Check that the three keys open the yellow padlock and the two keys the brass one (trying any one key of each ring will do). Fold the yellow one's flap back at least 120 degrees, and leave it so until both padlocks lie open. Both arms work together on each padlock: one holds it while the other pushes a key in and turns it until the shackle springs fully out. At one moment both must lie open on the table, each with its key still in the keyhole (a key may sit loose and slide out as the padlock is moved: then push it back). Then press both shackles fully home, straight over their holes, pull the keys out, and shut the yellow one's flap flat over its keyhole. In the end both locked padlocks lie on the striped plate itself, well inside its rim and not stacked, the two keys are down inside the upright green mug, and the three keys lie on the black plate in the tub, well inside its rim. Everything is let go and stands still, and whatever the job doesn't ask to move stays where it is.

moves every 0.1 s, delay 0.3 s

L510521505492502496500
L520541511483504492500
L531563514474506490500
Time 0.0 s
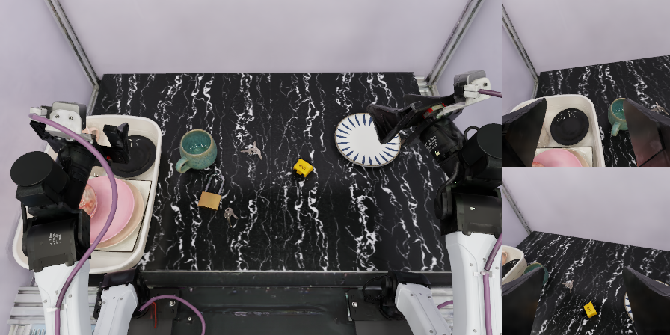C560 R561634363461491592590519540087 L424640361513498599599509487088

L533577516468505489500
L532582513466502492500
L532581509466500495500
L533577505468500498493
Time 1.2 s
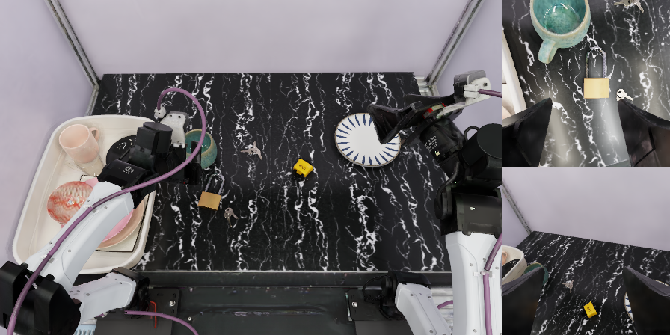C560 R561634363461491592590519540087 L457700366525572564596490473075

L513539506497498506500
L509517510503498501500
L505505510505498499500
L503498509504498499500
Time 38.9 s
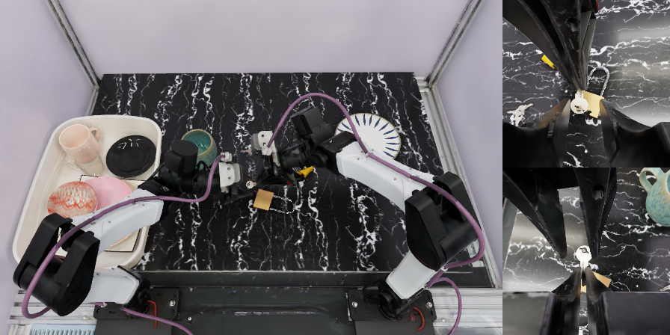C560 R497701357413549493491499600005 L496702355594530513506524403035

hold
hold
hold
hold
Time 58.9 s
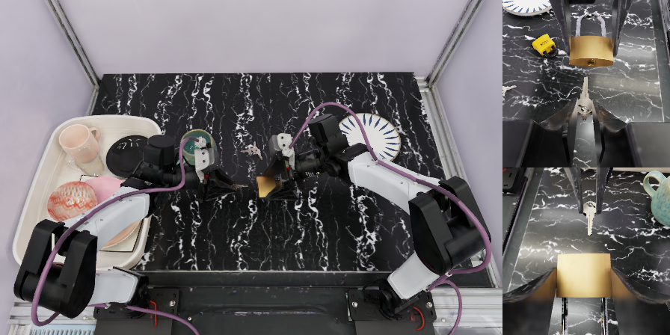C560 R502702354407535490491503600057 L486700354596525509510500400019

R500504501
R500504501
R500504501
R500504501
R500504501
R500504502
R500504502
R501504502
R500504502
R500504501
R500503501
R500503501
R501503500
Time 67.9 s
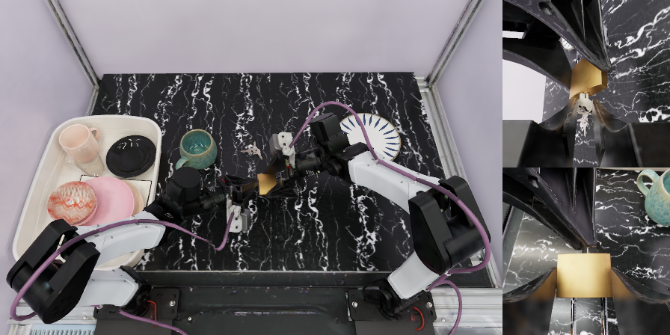C560 R502702356407536493493501600057 L498702354594523526497579439019

R500500496 L500500500474498498490
R499499496 L500499499473498497490
R499499496 L500500498472498497490
R500499496 L500500498472498497490
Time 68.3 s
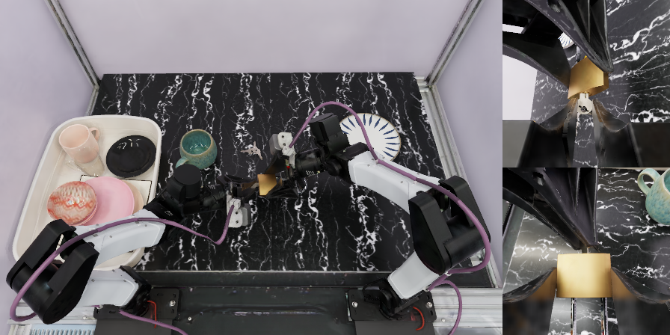C560 R502703356407537493493502600057 L498702354594525525500571430019

R500499497 L500500498472498497490
R500499497 L500500498472499497490
R500499497 L500500498472499497490
R500499497 L500500497472499497490
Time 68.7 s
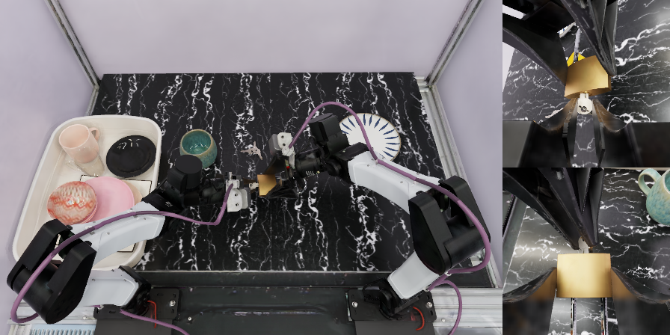C560 R502703356407537493493502600057 L498702355593529522504553415019

R500499497 L500500497472499497490
R500499498 L500500496472499496490
R500499498 L499500496472499496490
R500499498 L499500496472498496490
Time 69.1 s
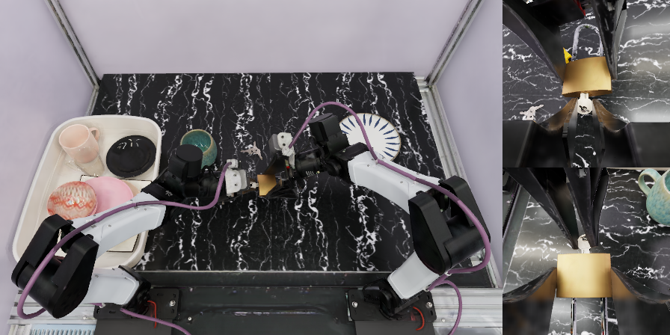C560 R502703356407537493493502600057 L498702355593531517507530405019

L499500496479499498490
L500500497486500499490
L500500497492500500490
L499500499494501500490
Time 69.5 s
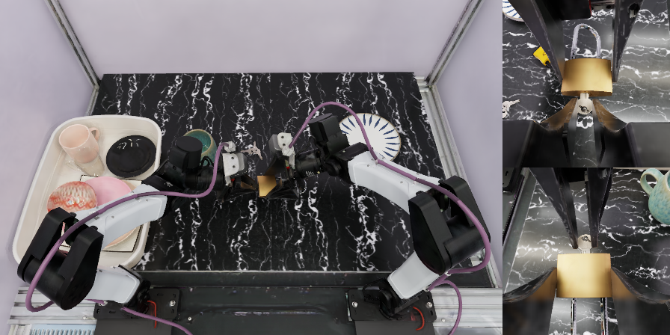C560 R502703355407536492492503600057 L498702355594532512511507401019

R500499502 L499500499496501500490
R500499502 L499500500496501500490
R500499503
R500499503
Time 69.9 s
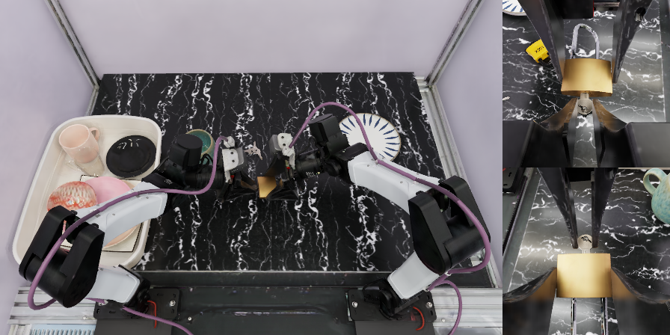C560 R502703354407536491492504600057 L498702354594532511511499401019

R500499503
R500499503
R500499503
R500499503 L500500499500500500517
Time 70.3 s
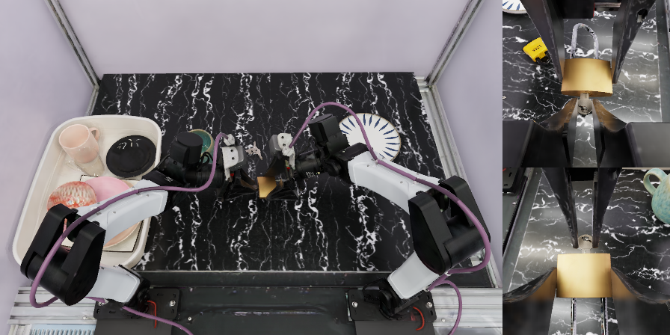C560 R502703354407536491492504600057 L498702354594532509511497401019

R500500503 L500500499500500500517
R500500503 L500500499500500500516
R504503505500503498490
R505505506500504497490
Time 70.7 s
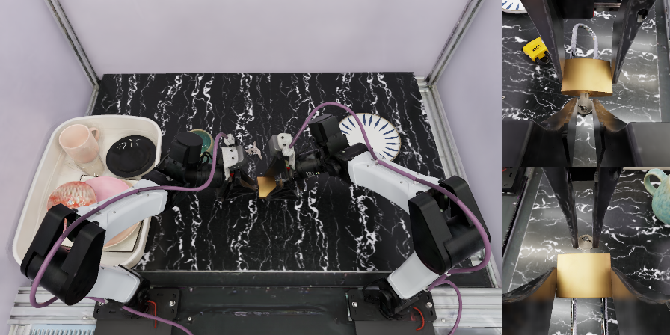C560 R501702354407535490490504599057 L497702354594532509511496401026

R505505506500504497490
R505505506500504497490
R505505505500503497490
R504505504500503497490
R503505504500503497490 L494499499
R503504503500502498490 L488497499
R504509495499503496490 L484502491500501498500
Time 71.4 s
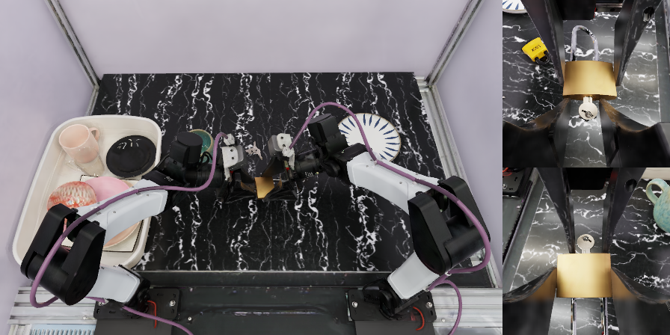C560 R501701353407534488489503599057 L497702354594532509511496401034

R504513487498503495490 L481507484500502497500
R505520476497504494490 L481515473500505495500
R504523472497505493490 L482522468500507493500
R502525467497506493490 L491521467502508496500
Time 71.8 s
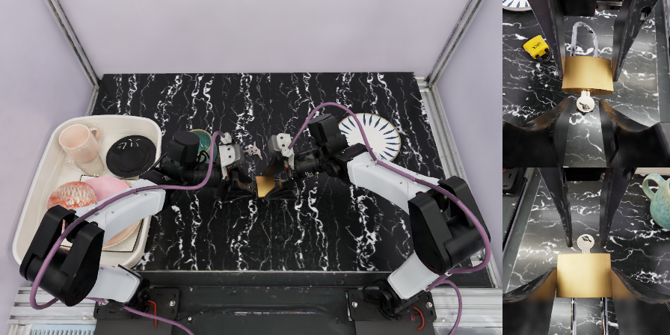C560 R502703354407536491491502600057 L495701354594532509511495401034

R502526466497507493490 L499518467504510499500
R500518478499507495490 L504507477506508500500
R501520481499508496490 L507509476507509502500
R500522482500509496490 L506517472506510505500
